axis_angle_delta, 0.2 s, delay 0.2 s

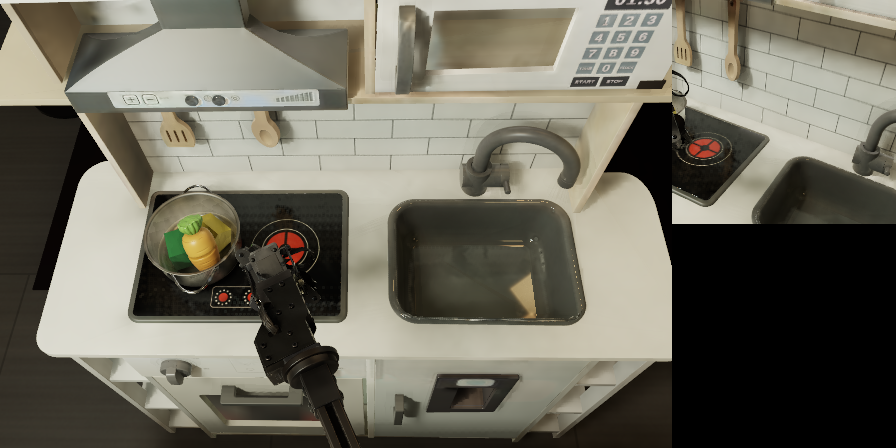R 307 102 98, 54 13 -83, -42 -82 -40, 47. Camera -5 16 727, 50 2 -86, -4 -100 -5

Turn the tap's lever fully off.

position: -0.1 -6.0 -0.1; rotation: 0.64 -0.02 -0.77 33.1; gripper: 0.0
